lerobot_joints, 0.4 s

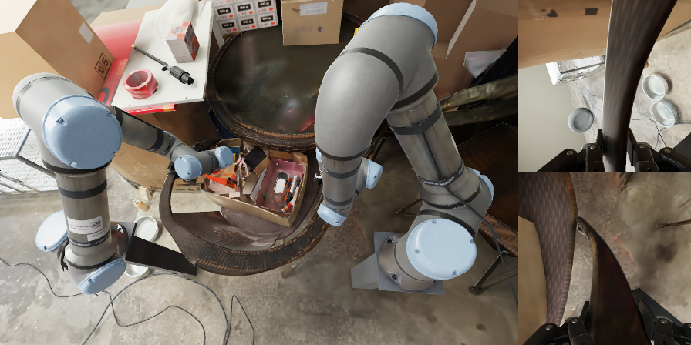R joints -32 -129 -146 -2 86 73, 286 -308 -153, -1 -14 -99, -26 -96 14, 60. L joints -124 -128 -124 -63 137 -39, 305 347 -54, 1 87 -49, -27 -47 -84, 29. Camera -122 -203 848, 43 18 -89, 8 -98 -16
{"right_j1.pos": -32.0, "right_j2.pos": -128.8, "right_j3.pos": -146.2, "right_j4.pos": -2.4, "right_j5.pos": 86.2, "right_j6.pos": 72.9, "right_grip.pos": 69, "left_j1.pos": -124.4, "left_j2.pos": -128.0, "left_j3.pos": -123.6, "left_j4.pos": -63.5, "left_j5.pos": 136.5, "left_j6.pos": -38.9, "left_grip.pos": 33}

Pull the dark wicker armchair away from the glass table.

{"right_j1.pos": -30.7, "right_j2.pos": -129.0, "right_j3.pos": -147.2, "right_j4.pos": -0.9, "right_j5.pos": 86.0, "right_j6.pos": 74.2, "right_grip.pos": 24, "left_j1.pos": -124.3, "left_j2.pos": -127.9, "left_j3.pos": -123.6, "left_j4.pos": -63.4, "left_j5.pos": 136.7, "left_j6.pos": -38.8, "left_grip.pos": 0}
